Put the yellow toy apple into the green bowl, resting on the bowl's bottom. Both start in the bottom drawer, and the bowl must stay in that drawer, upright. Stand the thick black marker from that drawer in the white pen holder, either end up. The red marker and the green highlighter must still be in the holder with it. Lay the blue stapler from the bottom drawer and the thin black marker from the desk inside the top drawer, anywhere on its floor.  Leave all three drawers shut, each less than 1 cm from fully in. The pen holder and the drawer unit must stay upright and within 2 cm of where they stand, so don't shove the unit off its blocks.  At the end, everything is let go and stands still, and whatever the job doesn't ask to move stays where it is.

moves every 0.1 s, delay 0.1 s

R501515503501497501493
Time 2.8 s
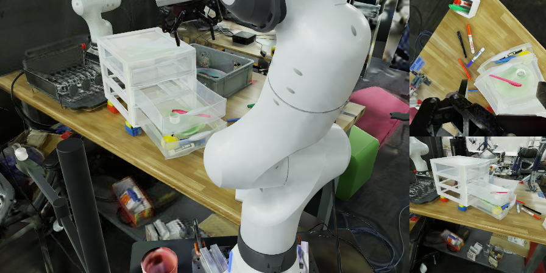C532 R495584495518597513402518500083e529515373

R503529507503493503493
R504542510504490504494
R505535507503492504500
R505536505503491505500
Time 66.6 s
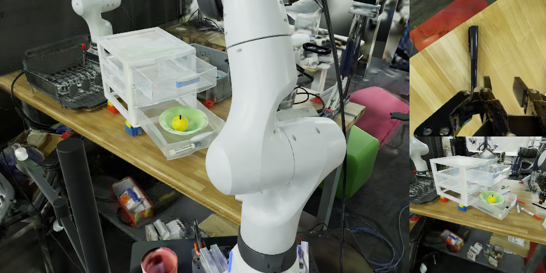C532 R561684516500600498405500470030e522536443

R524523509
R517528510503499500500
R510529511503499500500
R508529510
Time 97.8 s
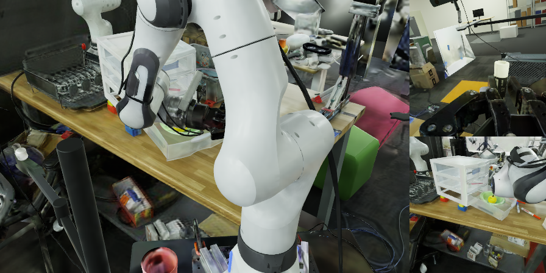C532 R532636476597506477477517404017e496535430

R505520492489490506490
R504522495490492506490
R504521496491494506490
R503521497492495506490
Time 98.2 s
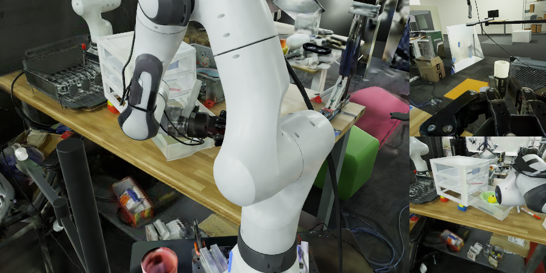C532 R533639475599505485485510402017e497534430

R502522497492495505490
R502523497492495505490
R502523497492495504490
R502521497493496504490
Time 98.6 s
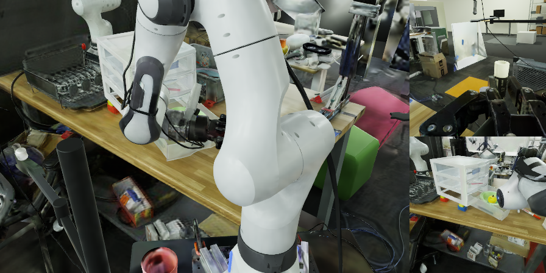C532 R533641475599506488488507401017e497535430

R502518497494497504490
R501516497495498504490
R501515497496499504490
R501515497496499505490
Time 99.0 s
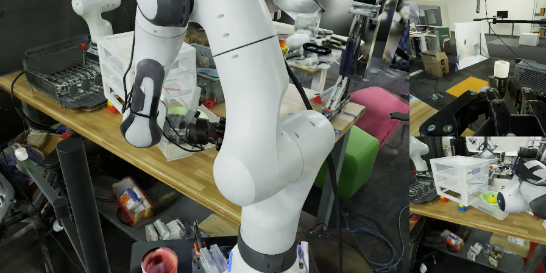C532 R533642475599505490490505401017e496535430

R501515497496499505490
R501512497497499504490
R502507498498500502490
R501503499
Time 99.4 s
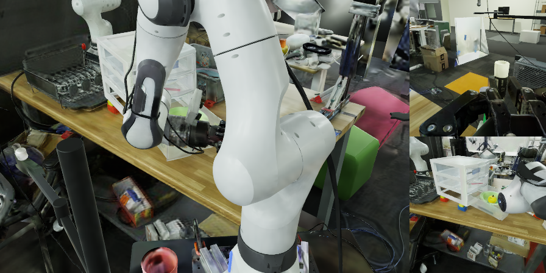C532 R533646474599509491490501400017e497535430

hold
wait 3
R499508500
R498516500
R497522500
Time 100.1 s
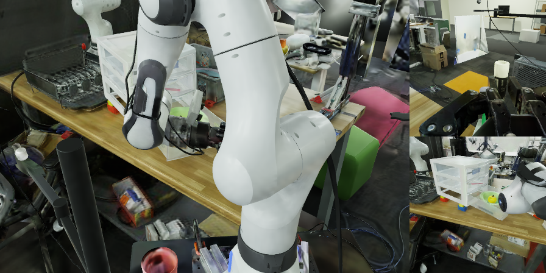C532 R534647474599510491491500400017e496536431

R496526500
R494522499
R492518497
R491514495
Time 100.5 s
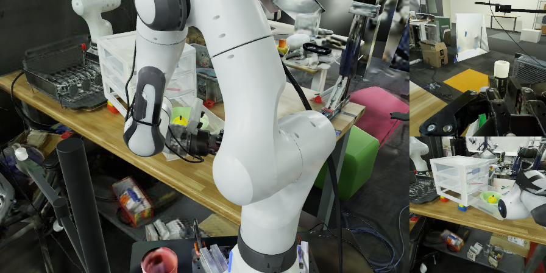C532 R533653473599510492492499400017e494539433

R491511493
R492512494503502499490
R493514495503502500490
R494517496502503500490
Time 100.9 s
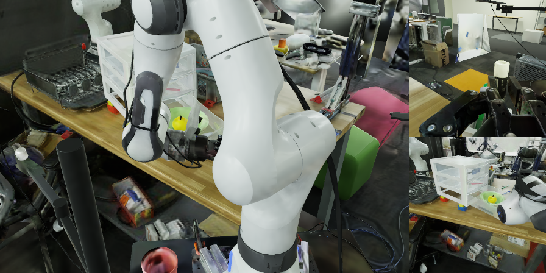C532 R532657472599509493493499400017e493542435

R494519497502503499490
R495520498502503499490
R495520498503503499490
R496518498503503499490
